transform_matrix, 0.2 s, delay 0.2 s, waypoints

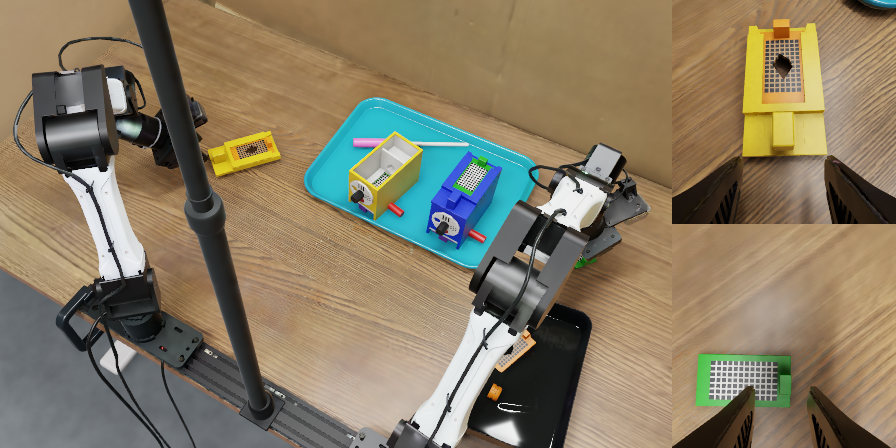R 517 -347 70, 38 -30 -88, -61 -79 1, 28. L 342 393 67, 55 -44 -71, -64 -77 -2, 48. Camera -259 -285 1067, 48 29 -83, 51 -86 -1
right matrix: 0.695 -0.612 0.377 0.517 -0.535 -0.791 -0.298 -0.347 0.480 0.006 -0.877 0.070; gripper: 0.028
left matrix: 0.538 -0.636 0.553 0.342 -0.457 -0.772 -0.442 0.393 0.708 -0.015 -0.706 0.067; gripper: 0.048

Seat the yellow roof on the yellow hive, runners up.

right matrix: 0.694 -0.612 0.379 0.517 -0.534 -0.791 -0.298 -0.346 0.482 0.005 -0.876 0.070
left matrix: 0.558 -0.632 0.537 0.354 -0.438 -0.775 -0.456 0.385 0.704 0.019 -0.709 0.049; gripper: 0.042
